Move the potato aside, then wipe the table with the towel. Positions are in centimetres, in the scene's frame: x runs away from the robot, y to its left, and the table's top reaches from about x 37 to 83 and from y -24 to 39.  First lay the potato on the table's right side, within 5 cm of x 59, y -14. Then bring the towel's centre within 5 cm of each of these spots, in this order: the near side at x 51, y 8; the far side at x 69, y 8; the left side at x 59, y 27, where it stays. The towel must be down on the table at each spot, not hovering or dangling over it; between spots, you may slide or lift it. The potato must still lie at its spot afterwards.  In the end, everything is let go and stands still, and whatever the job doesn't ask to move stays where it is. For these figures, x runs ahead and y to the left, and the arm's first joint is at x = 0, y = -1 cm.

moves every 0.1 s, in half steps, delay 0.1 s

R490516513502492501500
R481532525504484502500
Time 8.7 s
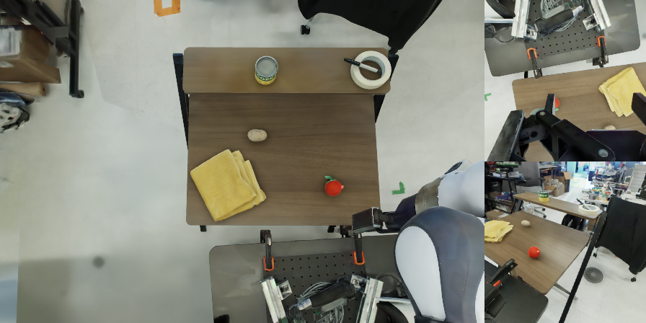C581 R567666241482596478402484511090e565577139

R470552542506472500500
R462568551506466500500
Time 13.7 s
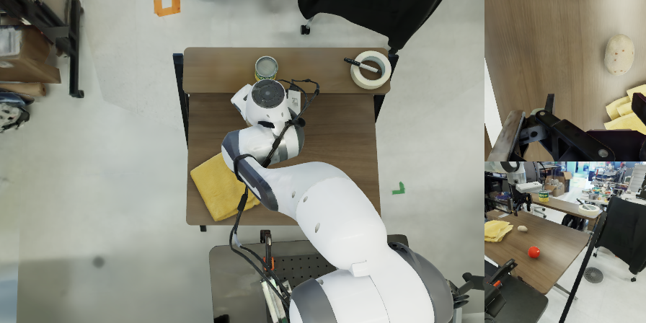C581 R515756312500600500498500400090e547624219

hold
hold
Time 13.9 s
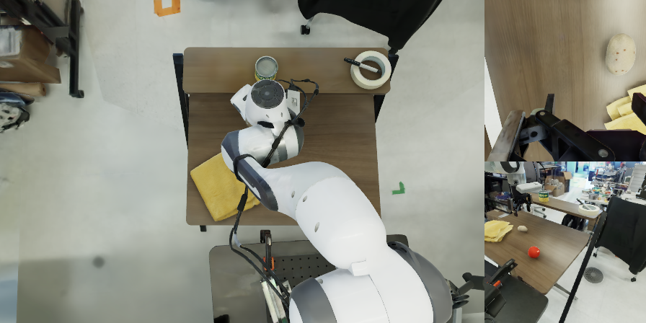C581 R515757312500600500498500400090e547624219

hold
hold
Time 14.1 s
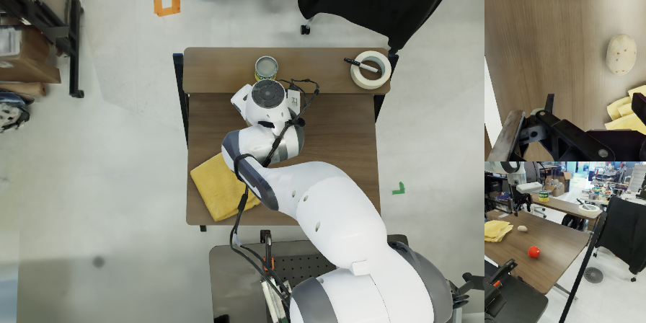C581 R515757312500600500498500400090e547624219

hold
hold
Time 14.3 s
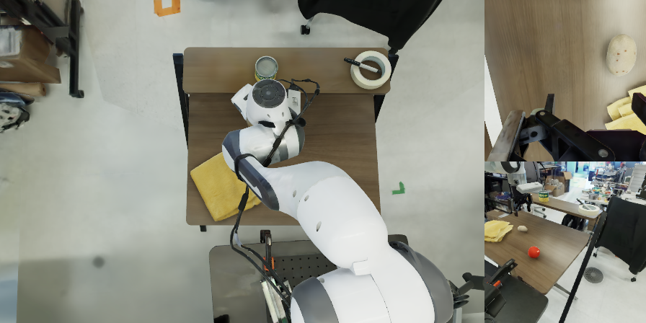C581 R515757312499600500498500400090e547624219

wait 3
R511502483501498498500
R522504468501494498500
R536508444498490499500
R550506421498488499500
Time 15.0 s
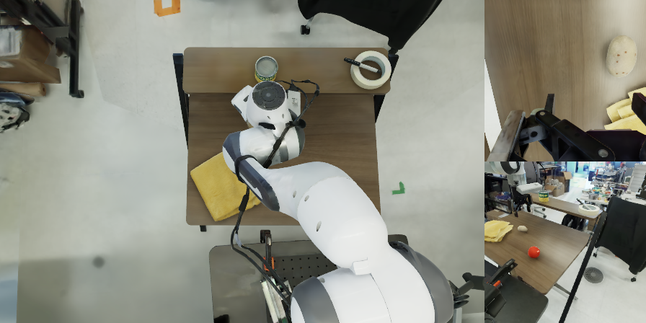C581 R516758311500600500500500400090e547624219

R547496422498490499500
R544488425498492499500
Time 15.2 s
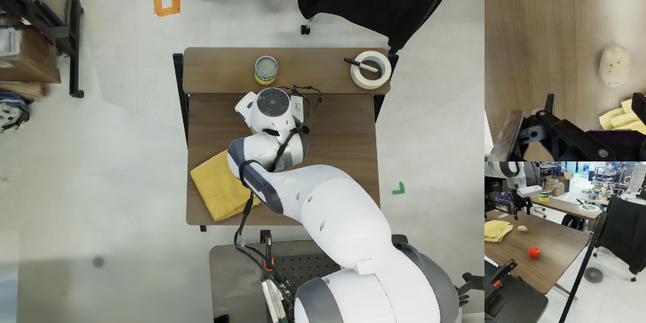C581 R519760308500600500503500400090e549623219

R538482429500492500500
R525490445500494500500
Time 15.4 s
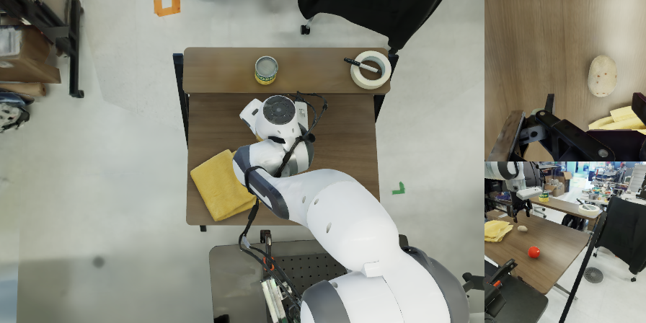C581 R522761304500600500505500400090e550620218

R517498459
R511516472
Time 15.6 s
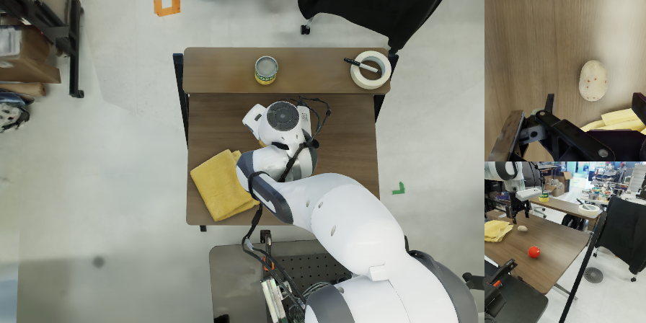C581 R524761301500600500506500400090e551619217

R508530482
R507526488
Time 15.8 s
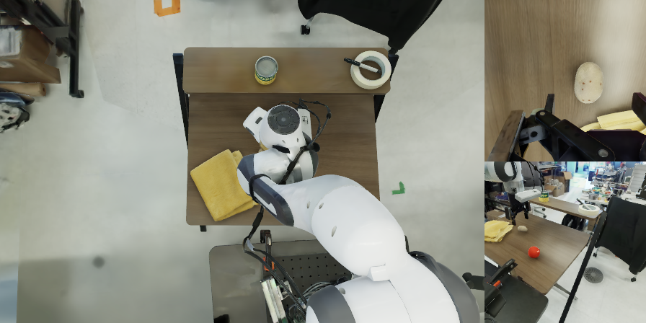C581 R524762299500600500507500400090e551618217

R508534492
R506534496
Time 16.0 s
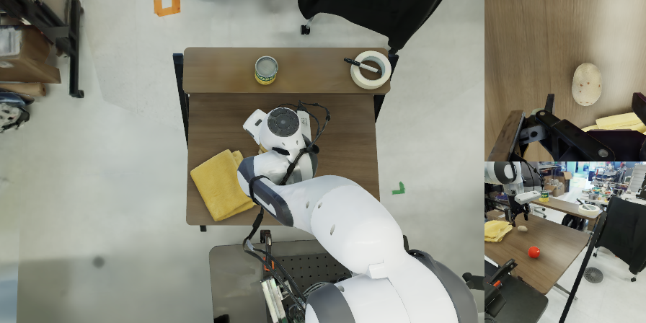C581 R524765298499600499507499400090e551619217

R507534499
R507528503
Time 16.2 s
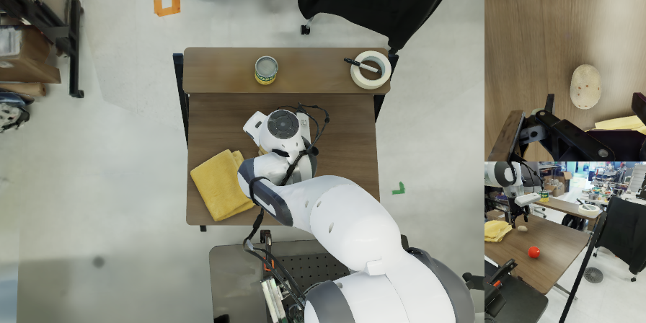C581 R524767298499600499507499400090e551621218

R508524506
R508522508
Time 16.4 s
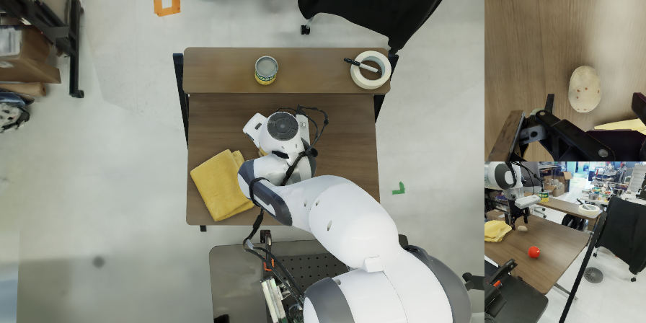C581 R524769297499600499507499400090e551622219

R508522508
R508522508
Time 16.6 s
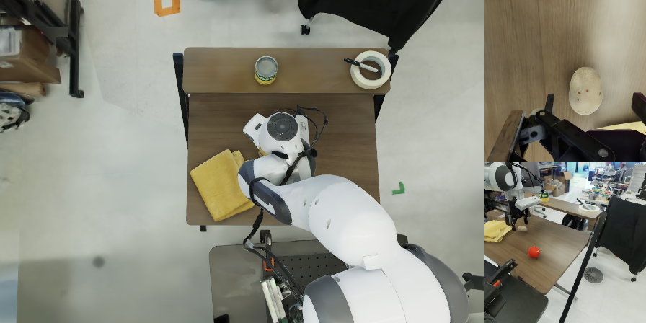C581 R524770297499600499507499400090e551623219

R510520508
R510518508
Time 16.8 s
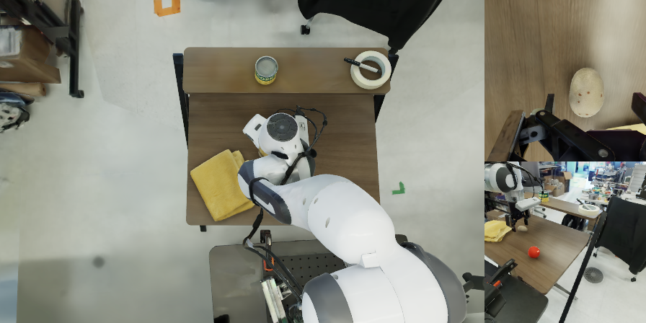C581 R524772297499600499507499400090e551624220

R510512508502500496460
R510508506502500496460
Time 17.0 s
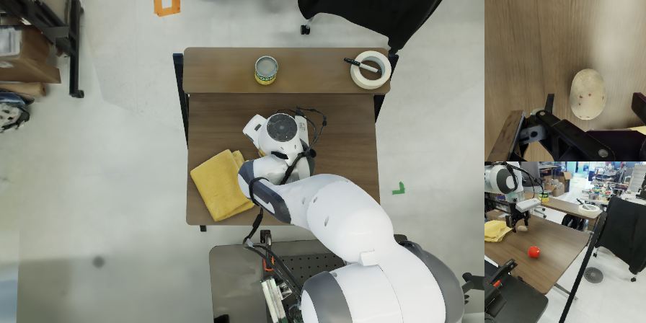C581 R524773298499600499507499400089e551625220

R508504506501502498460
R508504506501502498460
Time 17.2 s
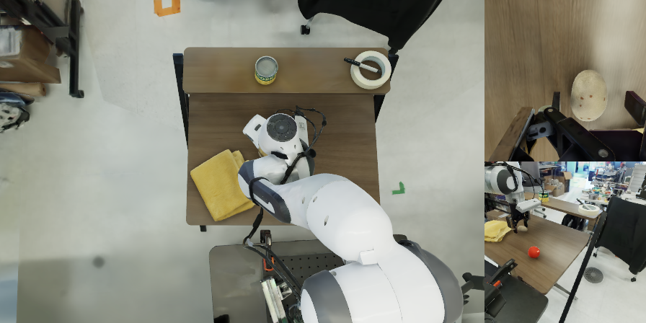C581 R524773298499600499508499400073e551625220

R508502506501502498460
R509502504501502498460
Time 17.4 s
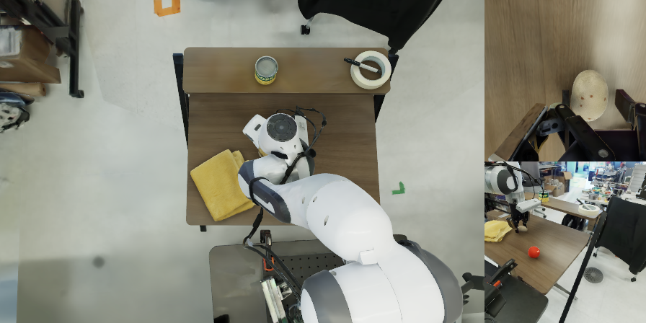C581 R524773298499600499508499400054e551625220

R507502503501502498460
R504502502501502498461
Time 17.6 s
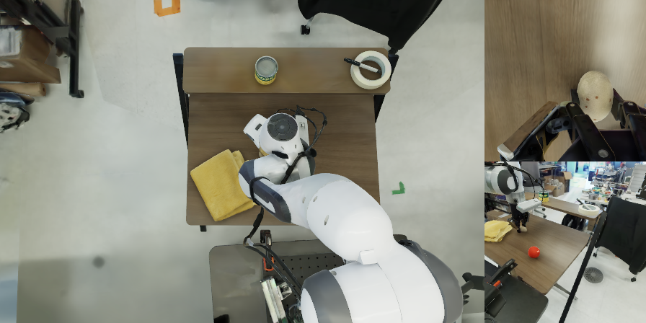C581 R524773298499600499507499400035e551625220

R502502501501500498470
R500502500501500498470
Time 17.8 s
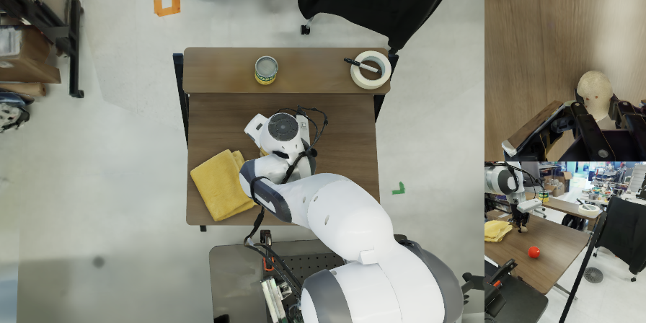C581 R525773298499600500507500400030e551625220

R498502499501500498470
hold
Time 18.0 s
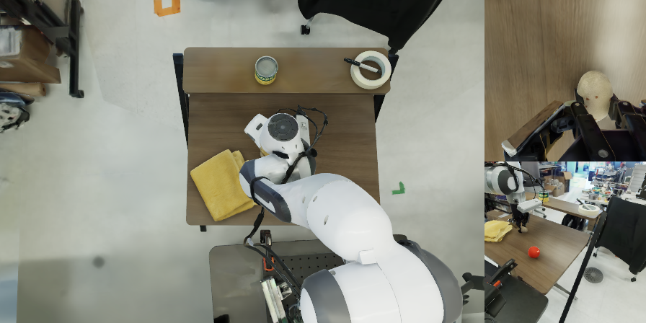C581 R525774298500600500507500400030e551626220

hold
hold
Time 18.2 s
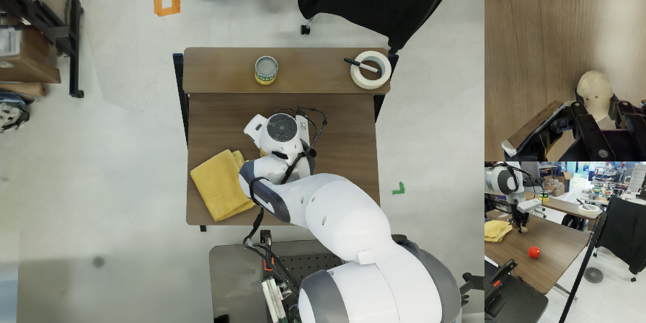C581 R525774298500600500508500400030e550626220

hold
hold
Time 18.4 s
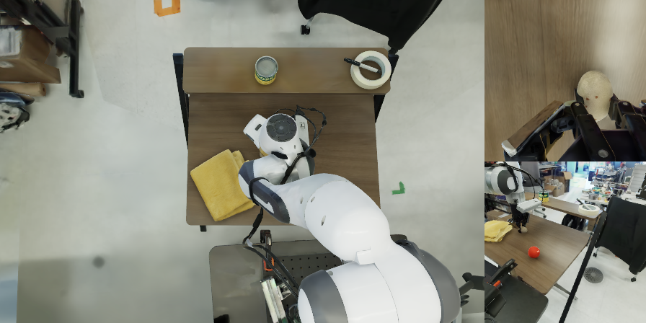C581 R525774298500600500508500400030e550626220

hold
hold
hold
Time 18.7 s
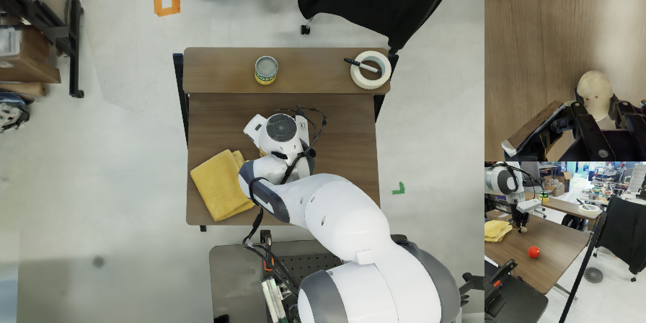C581 R525774298500600500507500400030e550626220

R507482499499504502490
R515464500499506502490
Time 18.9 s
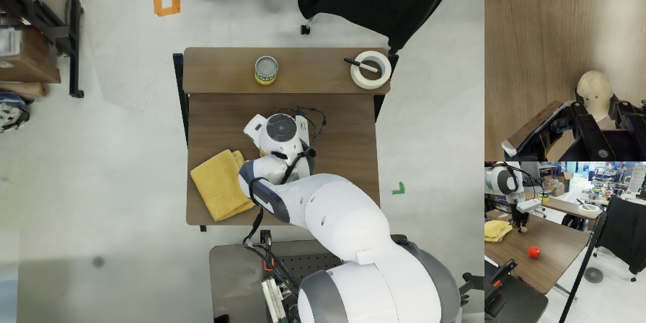C581 R525774298500600500507500400030e550626220

R538432498499512502490
R557404493497518501490
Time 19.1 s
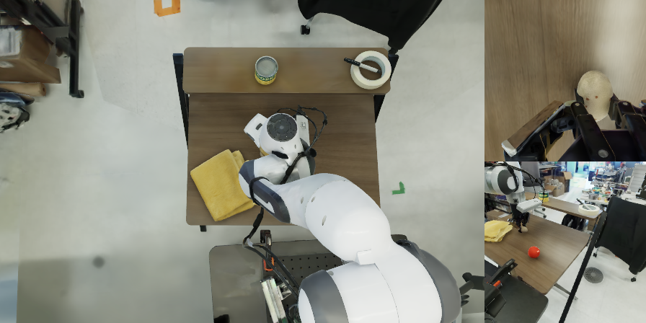C581 R525773299500600501506501400030e551625220

R579404483497526501490
R592414471496534500490
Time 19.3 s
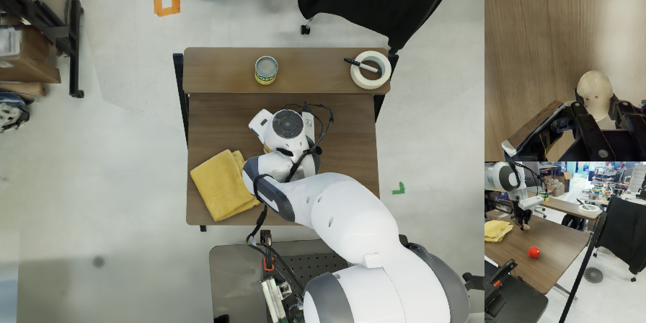C581 R529768302500600502501502400030e552622219

R576436462493528501490
R578458458493530501490
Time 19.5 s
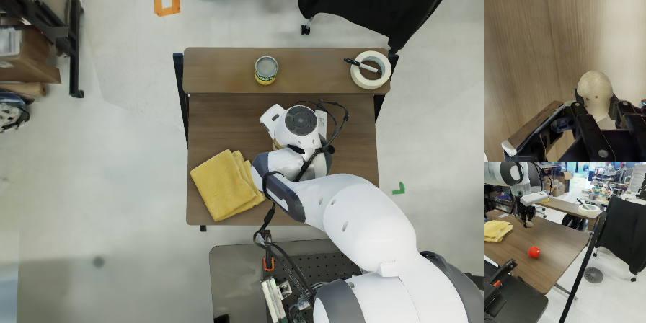C581 R536763302501600503493503400030e555618217

R580474459492532503490
R576482462493532501490
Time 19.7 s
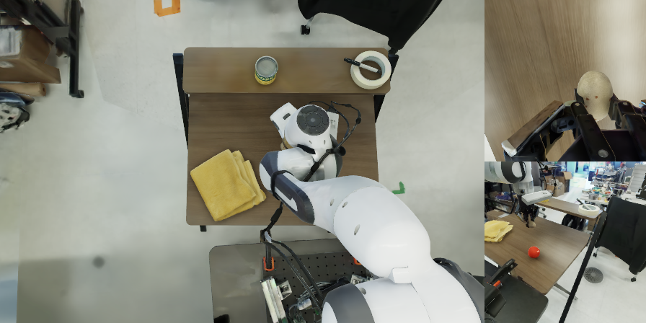C581 R542761301501600502486502401030e557616216

R583482467495534502490
R586482470497536503490
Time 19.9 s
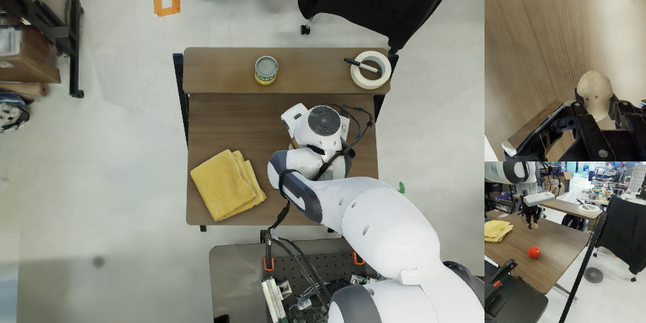C581 R548761300501600501478502403030e559615216

R576480473497532503490
R581480473498534504490
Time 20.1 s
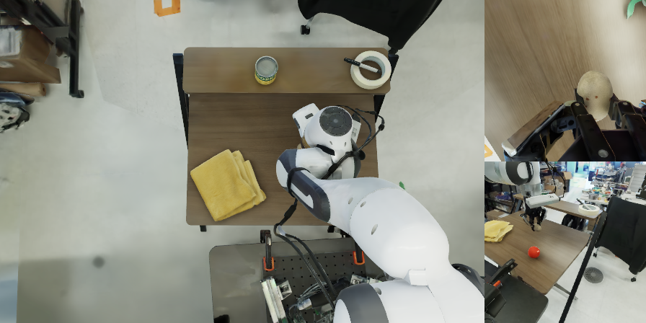C581 R555761300502600501469501405030e561615215

R582480473498534504490
R575480475498532504490
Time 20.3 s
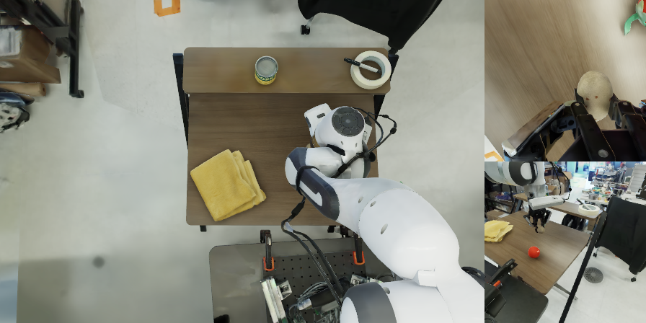C581 R561761299502600500462501408030e563614215

R577482476498534504490
R581482477500536504490
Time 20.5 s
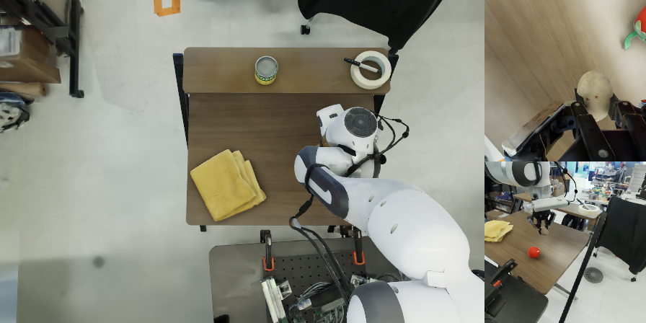C581 R568760299502600500454501411030e565614215

R570484477500532504490
R572498478500534504490
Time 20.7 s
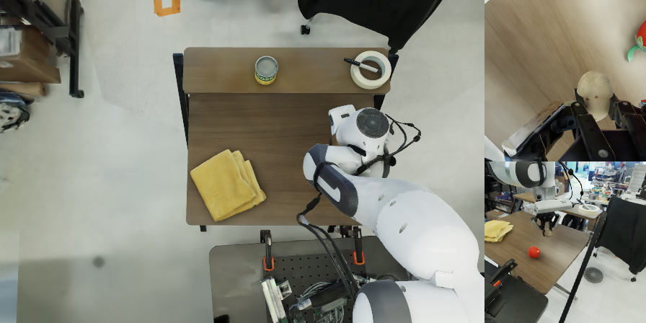C581 R575760298502600500447501416030e567614215

R567510478498534504490
R551512480498528504490
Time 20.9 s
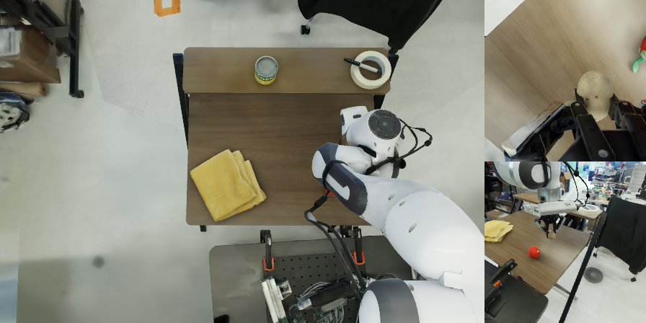C581 R581761298502600500440501420030e569614215

R539528484500520504490
R526538489500514504490
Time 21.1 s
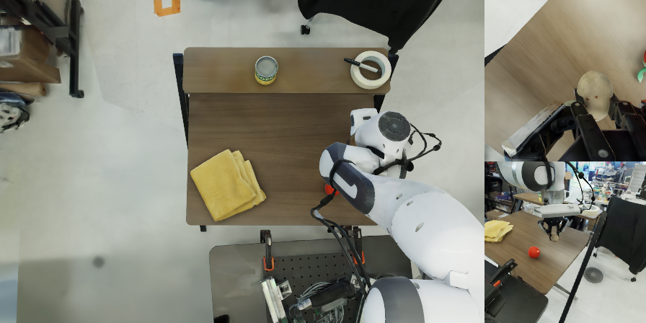C581 R586761296502600500434501425030e570614215

R518542492500510504490
R515542495500508504490
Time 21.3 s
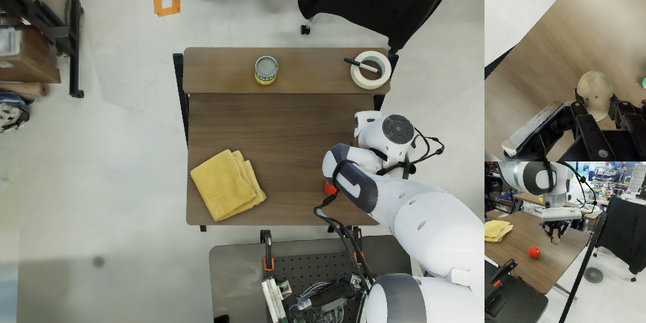C581 R588764295502600500432501427030e571616215

R513532501500508504490
R510526502500506504490
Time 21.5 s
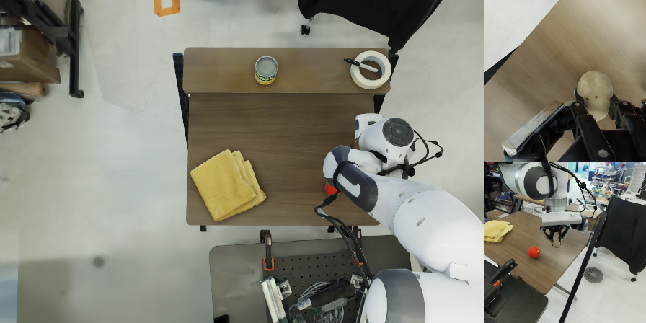C581 R589767295502600500431501428030e572618216

R507522503500506504490
R506520502500504504490
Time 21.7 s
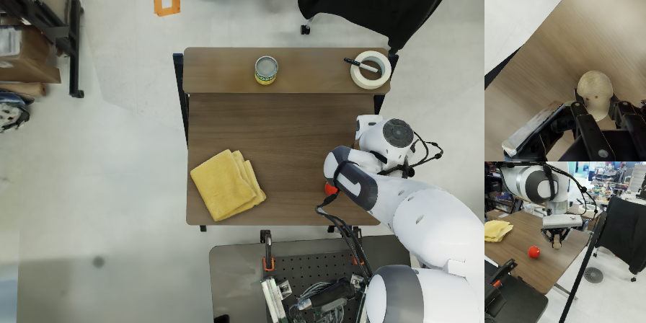C581 R590769295502600499430501429030e573619217

R504520502500504504490
R504520502500504504490
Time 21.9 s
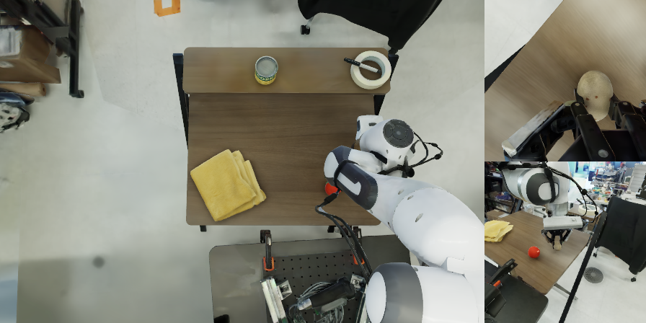C581 R591770295502600499430501429030e573620218

R504518502500504504490
R501512503
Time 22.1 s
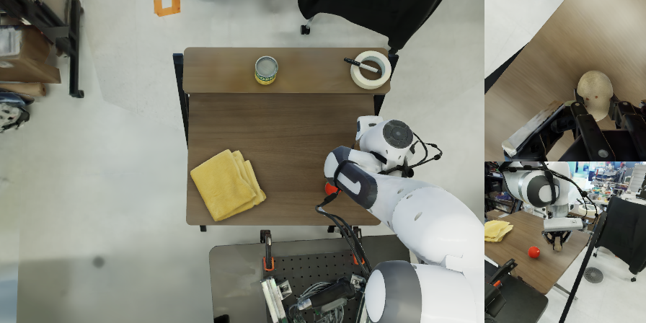C581 R591772295501600499429501429030e573621218

R499506502
hold
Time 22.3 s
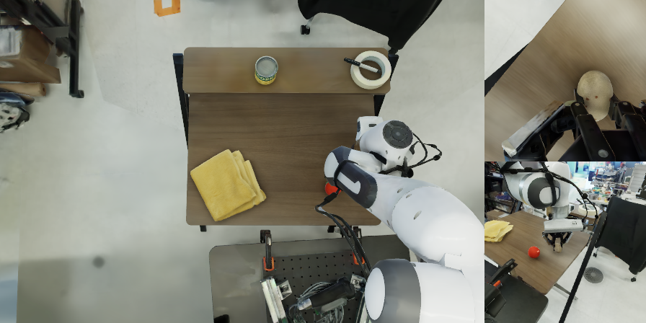C581 R591773295501600499429500430030e573622219

hold
hold
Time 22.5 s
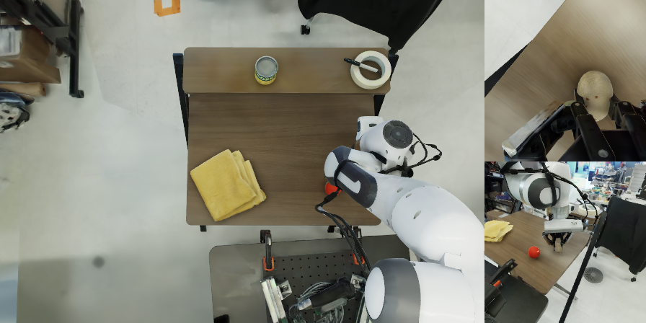C581 R592773295501600499428500430030e574622219

hold
R496500500
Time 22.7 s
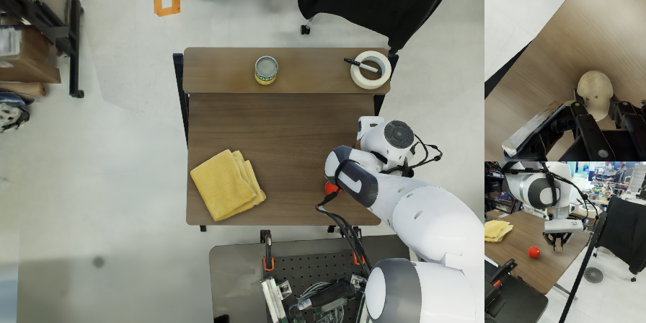C581 R592773295501600500428500431030e574622219

hold
hold
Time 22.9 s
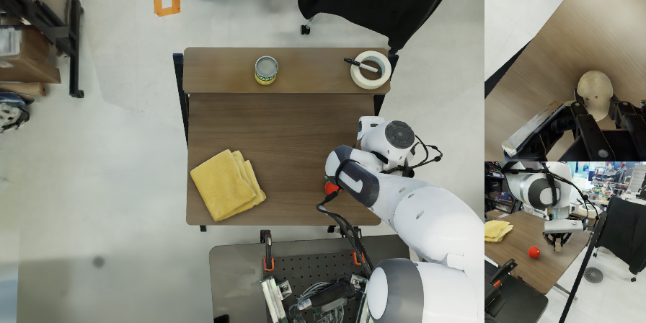C581 R591773295500600500427500431030e574622219

hold
hold
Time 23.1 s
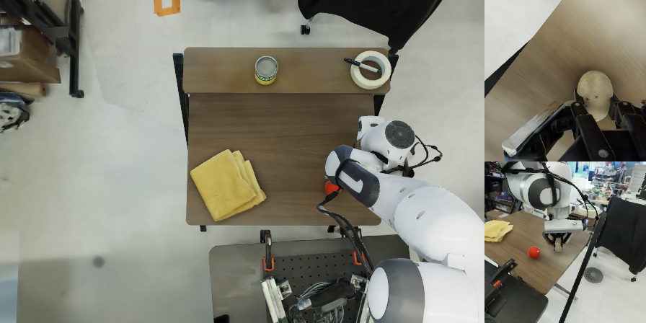C581 R591773295500600500428500431030e574622219

hold
hold
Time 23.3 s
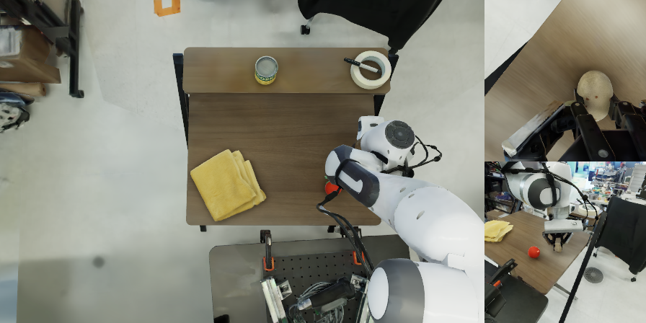C581 R591773295500600500428500431030e574622219

R501500498500500500538
R501500498500500500538
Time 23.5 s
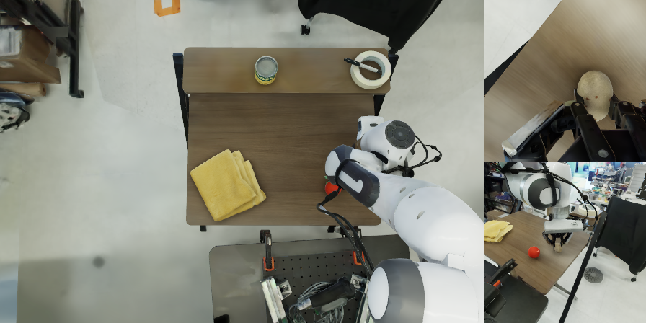C581 R591773295500600500428500430030e574622219

R501500498500500500538
R501500498500500500528
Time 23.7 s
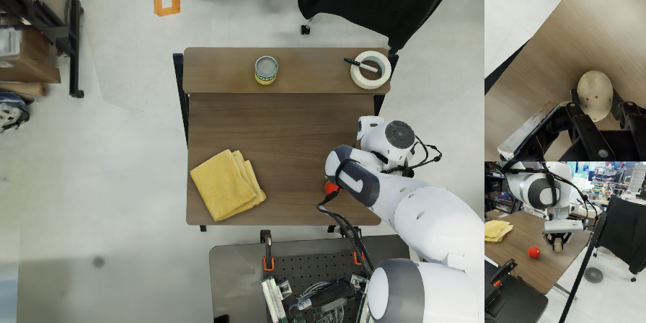C581 R591773295500600500428500430043e575622219

R501500498500500500520
R501500498500500500511
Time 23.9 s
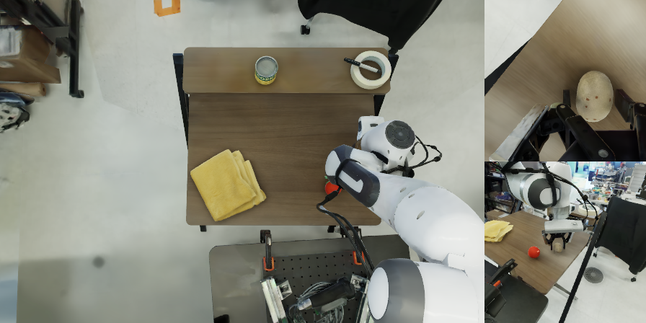C581 R591773295500600500428500430061e575622219

hold
hold
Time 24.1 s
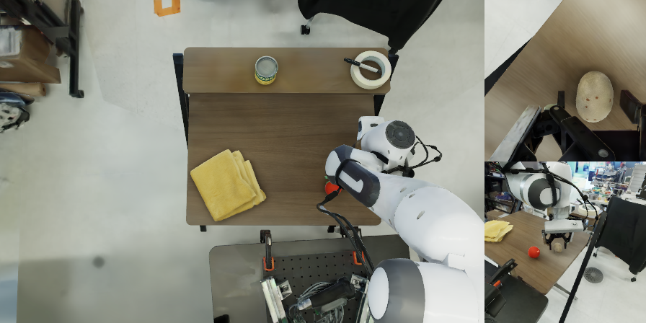C581 R591773295499600500428499430068e575622219

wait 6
R500480500
R498460499
R491422496
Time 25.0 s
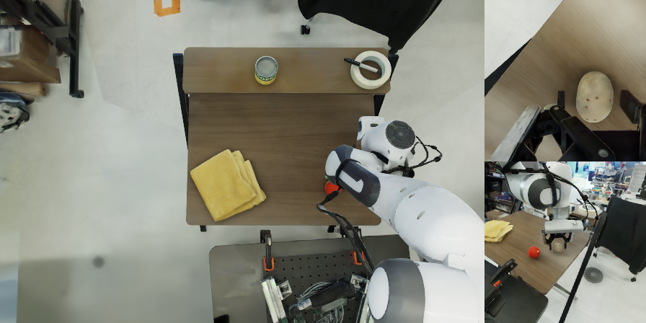C581 R591773295500600500428500430068e575622218

R483386493
R450370479
